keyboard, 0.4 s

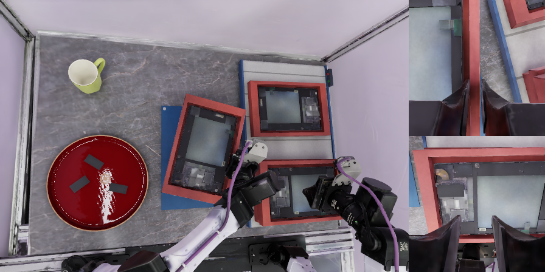R 495 673 -62, -1 87 48, 100 0 2, 39. L 290 779 39, 19 65 74, 97 -4 -22, 12. Camera 900, 23 96 13, 97 -23 0

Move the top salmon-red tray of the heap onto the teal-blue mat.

L> d2 f41 w9 k1 q6 x12
